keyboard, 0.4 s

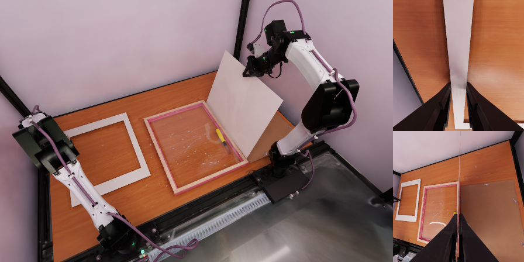R 198 504 733, -46 78 42, 87 31 38, 1. L -537 764 480, 1 100 -2, 90 0 44, 24. Camera 782, 0 76 65, 100 0 0

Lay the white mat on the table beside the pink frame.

R> x1 L> f4 x2
